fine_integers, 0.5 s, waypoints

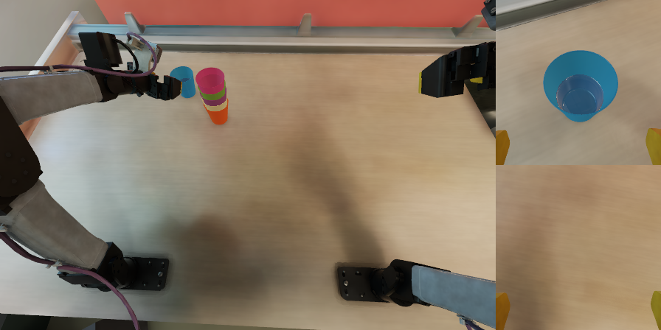R 352 -342 299, 57 10 -81, 18 -98 1, 93. L 535 287 114, 73 -34 -59, -41 -91 2, 93. Camera 55 5 559, 41 3 -91, 4 -100 -1
35182,-34213,29876,-29383,-2808,-9431,9300,53510,28675,11450,25778,-5394,12982,9268

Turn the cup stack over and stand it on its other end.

42462,-31216,32164,-27144,-6581,-12698,9300,50153,26706,11689,23297,-7214,13574,9298
